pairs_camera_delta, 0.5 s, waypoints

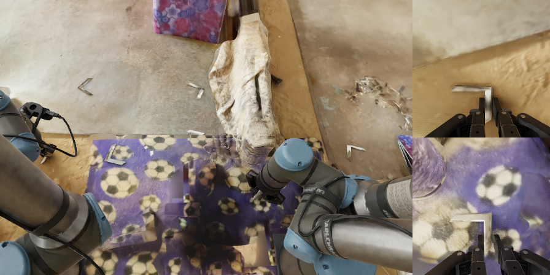R 171 186 872, -8 48 87, 73 62 -28, 19. L -534 54 890, -9 43 90, 96 26 -4, 16. Camera 872, 8 -44 -89

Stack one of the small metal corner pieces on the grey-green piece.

R: position x=+0 y=+0 z=+0 rotation rx=+0.7 ry=+0.0 rz=-0.2 grip=+25 | L: position x=+0 y=-2 z=-4 rotation rx=-0.1 ry=+0.1 rz=+0.1 grip=-16
